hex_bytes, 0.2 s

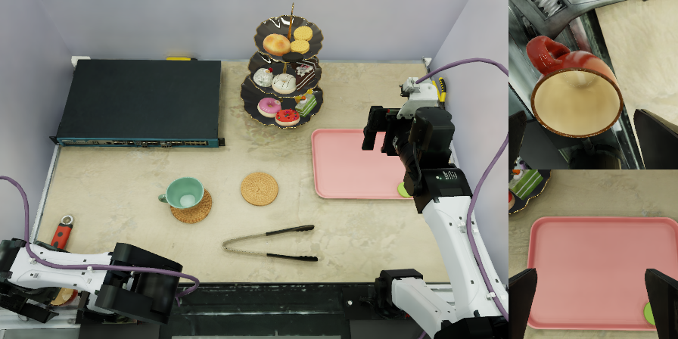R 306 714 483, 0 44 90, 100 0 0, 87. L -414 892 169, -21 97 8, 33 -1 94, 86. Camera 954, 1 88 47, 100 -1 0

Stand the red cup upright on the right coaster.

80080080080080080001480680286F800800800028
